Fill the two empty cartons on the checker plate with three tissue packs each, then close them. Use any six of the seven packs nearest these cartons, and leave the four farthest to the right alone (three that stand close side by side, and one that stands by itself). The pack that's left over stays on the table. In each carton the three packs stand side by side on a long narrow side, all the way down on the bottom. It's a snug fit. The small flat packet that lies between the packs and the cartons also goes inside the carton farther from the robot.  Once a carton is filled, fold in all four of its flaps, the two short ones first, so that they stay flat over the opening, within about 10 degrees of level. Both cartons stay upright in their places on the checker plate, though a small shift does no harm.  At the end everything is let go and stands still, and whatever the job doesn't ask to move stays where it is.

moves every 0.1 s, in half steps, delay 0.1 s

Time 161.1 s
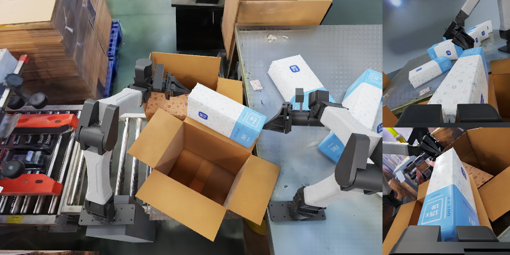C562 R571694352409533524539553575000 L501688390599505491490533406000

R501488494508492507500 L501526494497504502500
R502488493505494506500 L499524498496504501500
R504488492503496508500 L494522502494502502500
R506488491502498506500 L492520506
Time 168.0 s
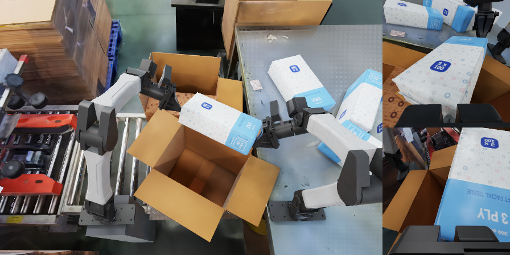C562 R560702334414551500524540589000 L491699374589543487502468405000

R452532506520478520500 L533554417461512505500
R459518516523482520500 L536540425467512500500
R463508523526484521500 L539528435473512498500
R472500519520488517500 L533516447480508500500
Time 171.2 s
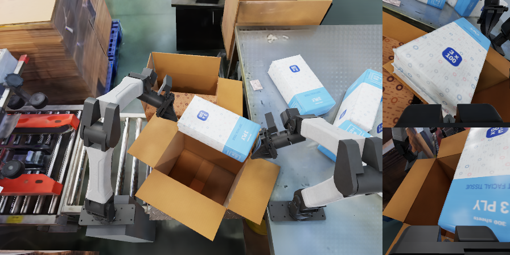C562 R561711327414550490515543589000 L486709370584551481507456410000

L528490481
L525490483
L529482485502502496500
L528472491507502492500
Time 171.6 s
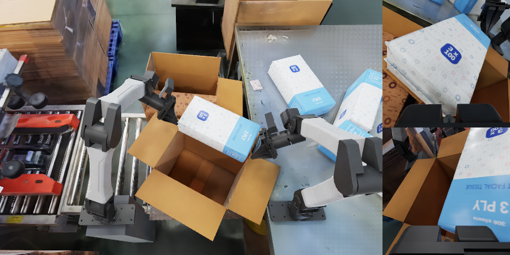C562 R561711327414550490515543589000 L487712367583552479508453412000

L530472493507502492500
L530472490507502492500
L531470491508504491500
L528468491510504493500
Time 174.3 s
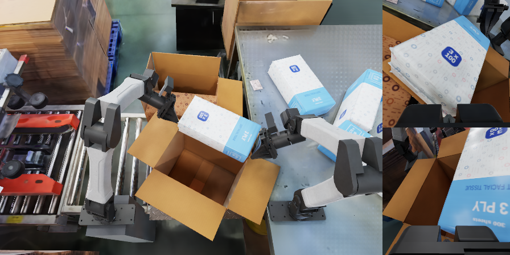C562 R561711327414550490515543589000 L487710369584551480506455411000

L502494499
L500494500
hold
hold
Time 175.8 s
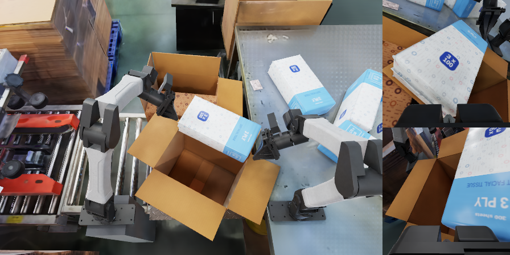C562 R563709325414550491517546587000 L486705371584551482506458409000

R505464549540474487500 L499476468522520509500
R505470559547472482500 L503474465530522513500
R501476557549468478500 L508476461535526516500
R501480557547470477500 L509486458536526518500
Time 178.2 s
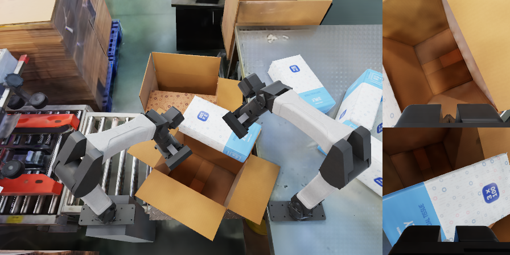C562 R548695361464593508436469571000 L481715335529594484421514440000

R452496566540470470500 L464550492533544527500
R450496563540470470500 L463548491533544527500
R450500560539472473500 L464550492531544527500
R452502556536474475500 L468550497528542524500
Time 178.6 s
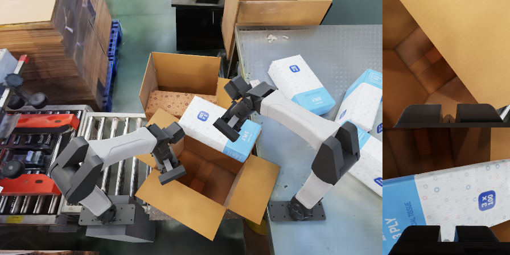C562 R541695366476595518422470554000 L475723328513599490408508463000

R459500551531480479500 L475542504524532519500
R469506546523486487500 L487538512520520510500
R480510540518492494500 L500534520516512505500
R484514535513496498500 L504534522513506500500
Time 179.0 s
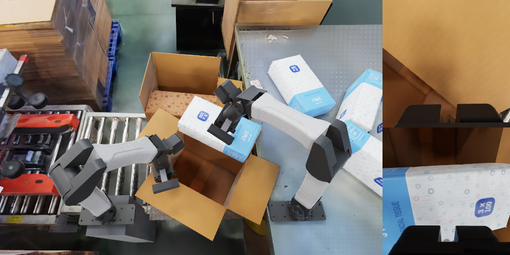C562 R538695369481595524416471547000 L472728327506600495404504474000

R487520530510496497500 L502536516510504503500
R491526524508496497500 L496542511506502505500
R496532521506496495500 L490546507503502508500
R497532520505498496500 L488546504502500509500
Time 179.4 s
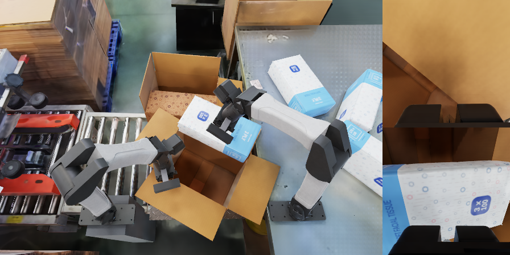C562 R537696370480594526417469546000 L474730329509600498404508474000

R494530519505498496500 L488544504500500507500
R493524520505496496500 L488540504500500507500
R491520522505496496500 L487536502500500507500
R492520519505496496500 L487532500502500509500
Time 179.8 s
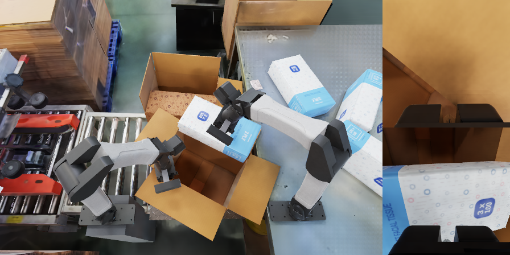C562 R537698370480594526417470546000 L475732329509600498404508474000

R492520519505496496500 L486530498502502509500
R492520519505496496500 L483528498500500510500
R493520518505496496500 L482528499500500510500
R495518516504498495500 L482528499500500510500
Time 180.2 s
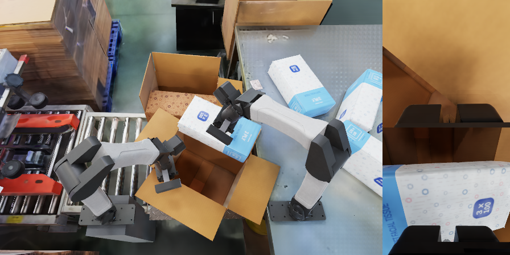C562 R537698370479594526416469545000 L475733330509600499404509475000

R498514511 L483524498499500508500
R500504507 L490512500
R501496504 L498504504
R500494503 L502500503
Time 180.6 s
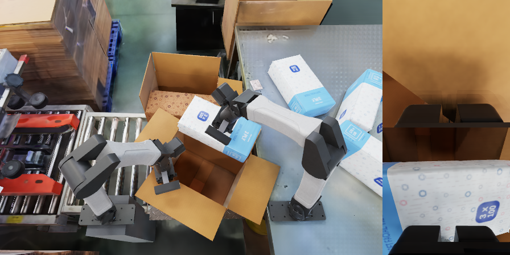C562 R536701372481595527415471545000 L473736329505600497403505474000

R500496500
R499496498
R500496500
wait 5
R498506501 L502510499
R497518502501502502500 L503522498
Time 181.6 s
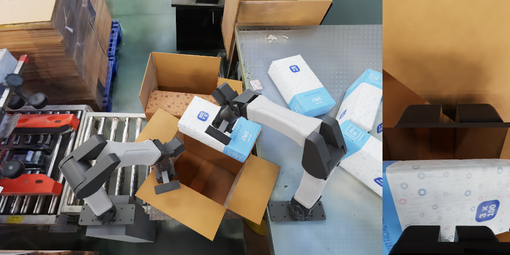C562 R536701372482594527415471544000 L473736329505600498403505475000

R502532493496502498500 L496528495500500503500
R511548482489504496500 L485526494499500506500
R516558468481504492500 L477526490499500508500
R518568454474504489500 L472526486497500512500
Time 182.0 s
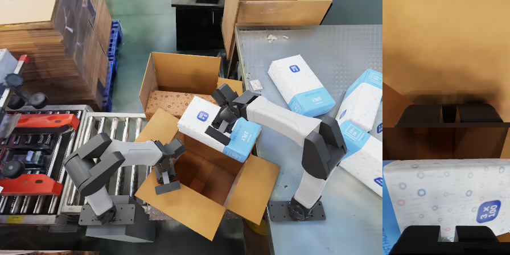C562 R536702372481594528416470544000 L473739330504600500403504475000

R517574440469504489500 L468530487496498515500
R518580424463504488500 L465532484496498515500
R516580412462504486500 L467530483495498514500
R514580399461502485500 L470530480493496510500
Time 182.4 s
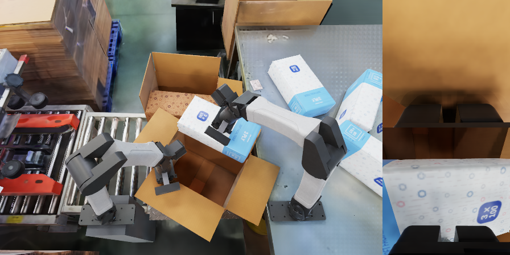C562 R536702372481594529416470545000 L472740330501600502403502476000

R509576390461500485500 L470530480492496509500
R505570378459498486500 L471530479492496509500
R500566374459498489500 L470530477490496510500
R498566371459498489500 L468530474488496511500
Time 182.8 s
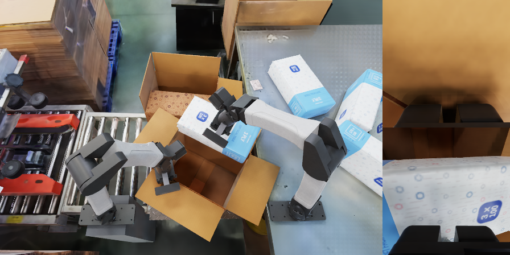C562 R535701370484593533416469546000 L472740331501600503403502477000

R497564380462498489500 L463532468487496512500
R499560390467500490500 L459532463482496513500
R504558399470500490500 L453534455480496517500
R509556406472502489500 L451536452478498517500
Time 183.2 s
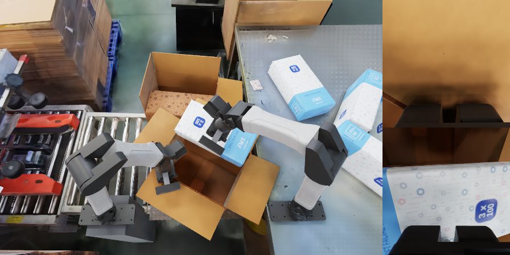C562 R531701363484593534416470544000 L472739332502600505403503477000

R510554414474504489500 L447536447476498518500
R512554423479506489500 L443538445476498521500
R514554429482506489500 L441538442474498522500
R514554436487506490500 L440538440474498522500
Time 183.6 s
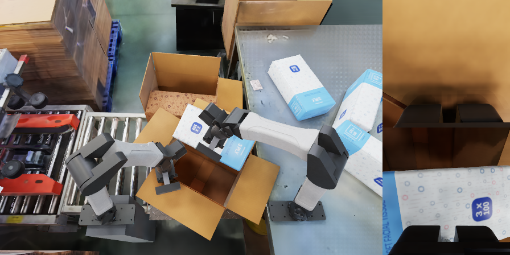C562 R528701358484593534415469543000 L472739332502600505403503477000

R518556444490508490500 L437538437473498523500
R519558453493510490500 L435540434471498525500
R522558463497512490500 L434540432471498525500
R526556475503514490500 L431540429469498526500
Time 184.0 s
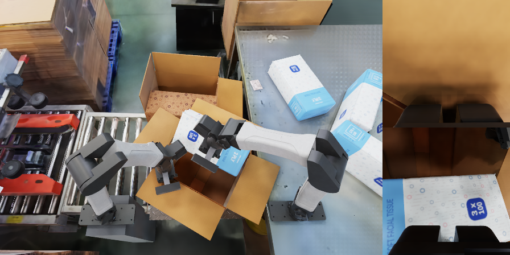C562 R523705350481593533414469540000 L472739332502600505403503477000

R528556487506518491500 L430540428469498526500
R528554497510518490500 L430540428469500526500
R526554508514520492500 L430540428469498526500
R522558513515520494500 L431538429469498526500
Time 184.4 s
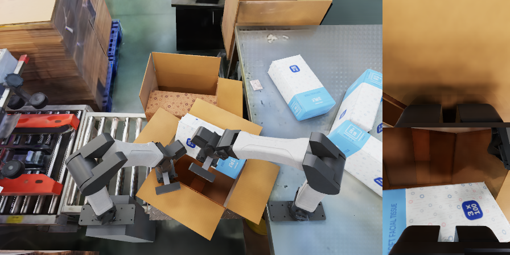C562 R520712343479593531414467539000 L472739332502600505403503477000

R523556527516520495500 L431538429469498526500
R523550540517522500500 L431538429469498526500
R527542549518520501500 L431538429469498526500
R529534555521518501500 L431538429469498526500
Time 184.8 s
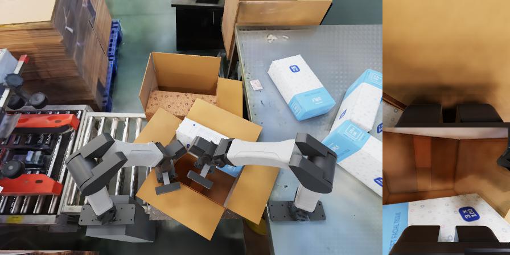C562 R519721340478593530414467540000 L472739332502600505403503477000

R530534560524516502500 L431538429469498526500
R530536563527514499500 L431538429469498526500
R532544561529516498500 L431538429469498526500
R533552557529518495500 L431538429469498526500
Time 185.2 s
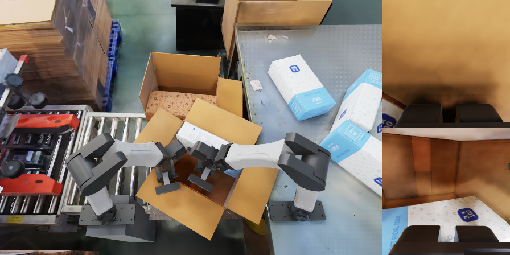C562 R519730340476592530415465539000 L472739332502600505403503477000

R528554557526520495500 L431538429469498526500
R522552556526524495500 L430538430469498526500
R521552557525524493500 L430538430469498526500
R523552557524524495500 L430538430469498526500
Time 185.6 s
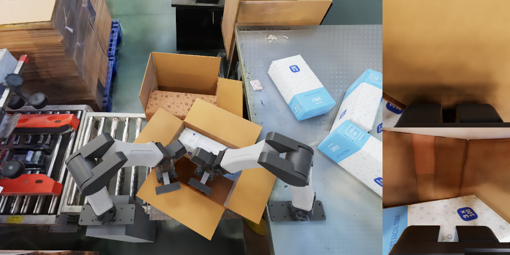C562 R519745340477593530415466540000 L473739332502600505403503477000

R521548557522524493500 L431538429469498526500
R518542560522524496500 L431538429469498526500
R518538560522524496500 L431538429469498526500
R516534561523522497500 L431538429469498526500
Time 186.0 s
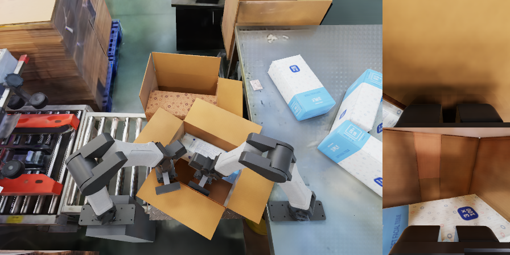C562 R520758340481594529414469542000 L473739332502600505403503477000

R515530559524522499500 L431538429469498526500
R516528558524522499500 L431538429469498526500
R516524558524522499500 L431538429469498526500
R518520557523520497500 L430538430469498526500
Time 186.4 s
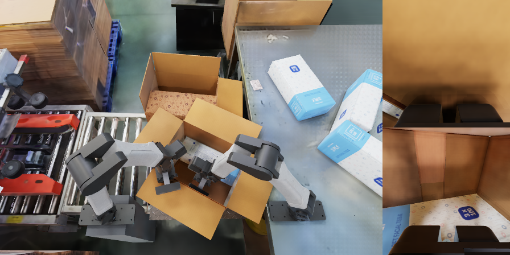C562 R520766340482594529415470543000 L473740332502600505403503477000

R521514557525520496500 L431538429469498526500
R522508556524518495500 L431538429469498526500
R527504545521516494500 L432538431469498526500
R531506537515516494500 L434538432471498525500
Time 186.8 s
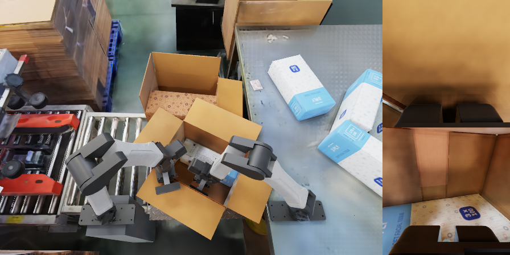C562 R520771340482594529415470543000 L473740332502600505403503477000

R525508529511512494500 L447530443474498519500
R516508521508510497500 L460524450477498513500
R510510513504508499500 L473516458480496507500
R505512506503506500500 L482512463482496503500
R503512508501506502500 L482512463482496503500
R498514501500504503500 L491506469484496499500
R496514498497504502500 L498500474485496496500
R494516495495502504500 L503498478485496494500
R492514493495502504500 L506494478487496492500
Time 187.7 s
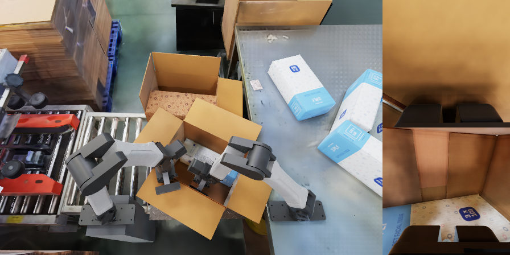C562 R520772340482594529415470543000 L473740332502600505403503477000

R490502487495502504500 L506482478487496492500
R488488484 L506470478488496494500
R492490486495504504500 L506472478488496494500
R493490488497504502500 L507472482490498493500
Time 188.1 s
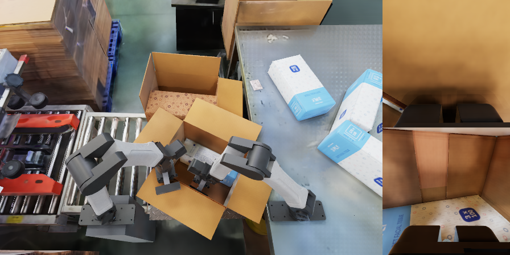C562 R519772340481594529415470543000 L473739331503600504403504477000

R492490489 L505474484491496494500
R493490490 L505474486491496494500
R493490490 L505474486491496494500
R494490492 L505474486492496496500
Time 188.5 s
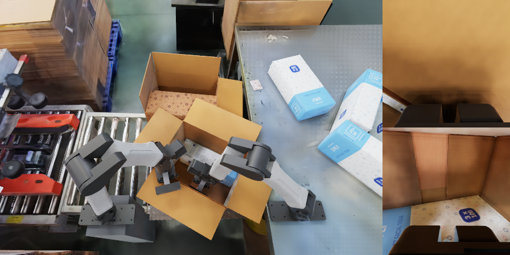C562 R519772339481594529415470544000 L473739331504600502403504477000

R494490492 L503476490495496496500
R495490496 L500482493
R494490502 L495492494
R496490508 L499506498
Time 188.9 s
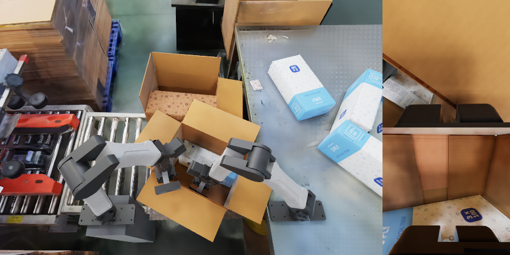C562 R519771337482594527415471545000 L473735329505600499403505476000

R496494508 L501508502
R498498504 L504508505
R500500503 L504508505
L504508505
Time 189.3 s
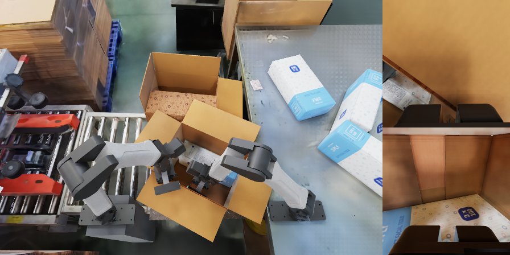C562 R518771338481594528416470545000 L473735329505600498403504475000

L504508505
L503506508
L502506506
L504504505
L502502503
hold
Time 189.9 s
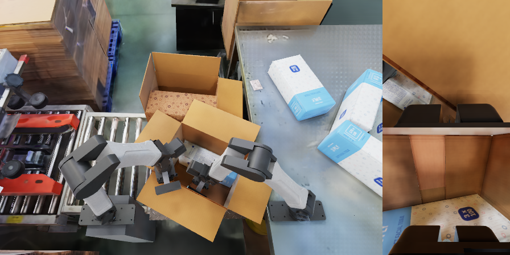C562 R518771338481594528416470545000 L474736329505600499403505475000

hold
hold
hold
L496500498
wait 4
R498478497
R497456492
R502430503499498496500
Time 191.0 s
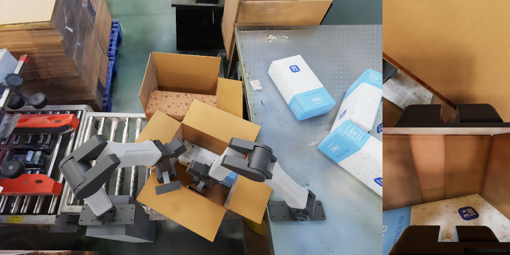C562 R518769338481594528416470545000 L474736329506600499403506475000

R512414513498498491500
R520444507497498490500
R538484527495498484500
R555518549494496479500
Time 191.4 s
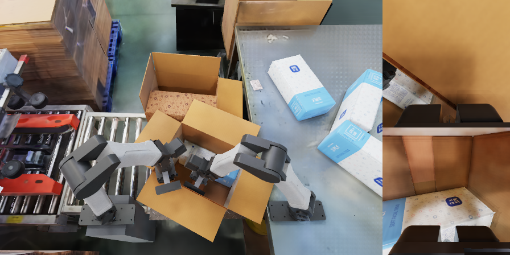C562 R515757340479593529417467545000 L474736329506600499403506475000

R555526549494496479500
R553538553494492479500 L500504493498498504500
R550550550491488479500 L502508486500494507500
R543554533490488480500 L502508486500494507500
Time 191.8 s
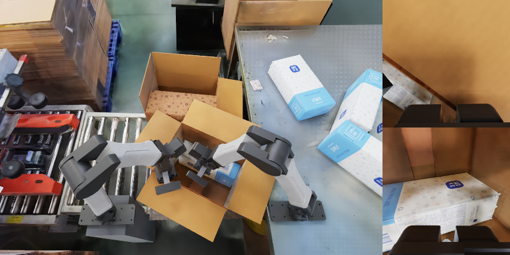C562 R521756351484594531417470546000 L474736329506600499403505474000

R539562518490490480500 L502512489500494507500
R532566506490490483500 L499512498501496504500
R522564493490490487500 L497514502
R520556487490492490500 L500512503
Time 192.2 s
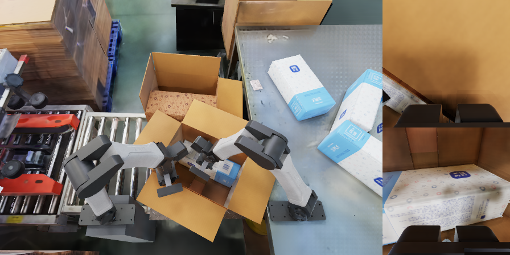C562 R525761357489595530414476545000 L474738327503600498404502473000

R528558471484494489500 L495514504502498503500
R536566458479496489500 L491518502502498506500
R541576441470496487500 L487522502503498508500
R546582425463496488500 L482524503504496509500
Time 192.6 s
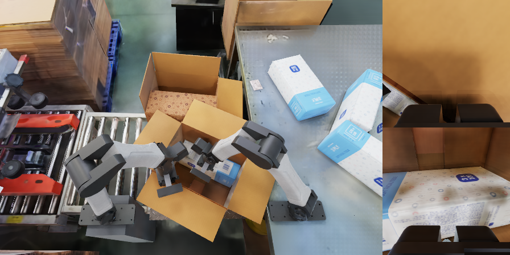C562 R526763356490596528413478545000 L474739327503600498404502473000

R541576419463496488500 L484520502503496508500
R540574407460496487500 L490512503504498505500
R533574392459496489500 L492508503
R527572377458494487500 L492508503
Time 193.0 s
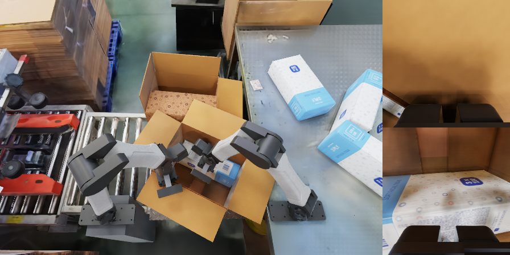C562 R526765355490596525413479545000 L473740327501600499404501473000

R521572369460492487500 L492508503
R525572373460492487500 L492508503
R521572371459490489500 L492508503
R525574378456490491500 L492508503
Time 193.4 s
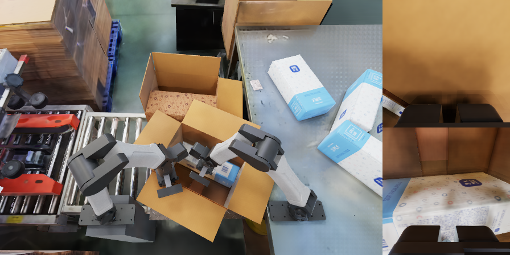C562 R525764352492596528413480545000 L473740327501600499404501473000

R519574370456488491500 L492508503
R520576374454488492500 L492508503
R523576377452490493500 L492508503
R516578372452488493500 L492508503
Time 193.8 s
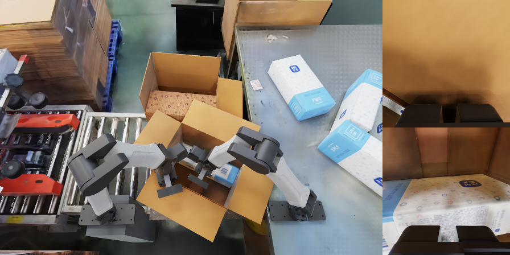C562 R523764349493595529412480544000 L473740327501600499404501473000

R520578377452488496500 L492508503
R519578380452488496500 L492508503
R523580387452490496500 L492508503
R523582395450494497500 L492508503
